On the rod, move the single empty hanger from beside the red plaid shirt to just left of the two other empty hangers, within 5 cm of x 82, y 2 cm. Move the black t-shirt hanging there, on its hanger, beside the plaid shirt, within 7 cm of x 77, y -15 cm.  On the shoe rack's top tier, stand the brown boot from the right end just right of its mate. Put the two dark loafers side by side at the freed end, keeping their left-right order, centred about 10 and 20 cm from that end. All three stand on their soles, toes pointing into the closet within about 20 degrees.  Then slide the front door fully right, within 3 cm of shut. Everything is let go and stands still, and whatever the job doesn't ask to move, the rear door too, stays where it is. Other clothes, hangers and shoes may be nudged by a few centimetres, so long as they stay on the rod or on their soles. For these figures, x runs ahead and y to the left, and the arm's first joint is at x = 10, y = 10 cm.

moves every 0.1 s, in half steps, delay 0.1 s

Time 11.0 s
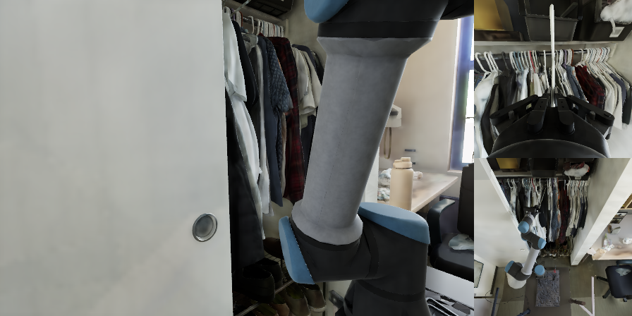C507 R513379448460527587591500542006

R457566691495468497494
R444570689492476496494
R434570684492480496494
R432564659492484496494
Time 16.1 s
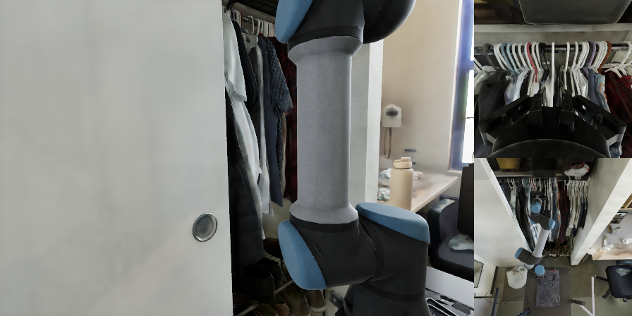C507 R492383478447541574582500558033

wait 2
R494508506
R489516512500502500500
R474534531498504501500
R462552547
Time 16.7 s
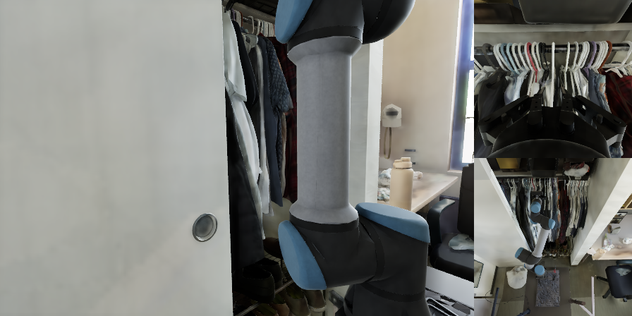C507 R491384479448541575582500558033

R456558555497504499500
R456558560
R460550554
R464542551
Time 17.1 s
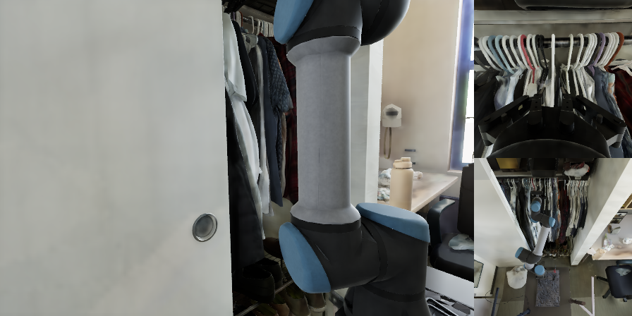C507 R486390485449542575583500556033

R470534545
R473528540
R482520529500502500487
R488514521500502500487
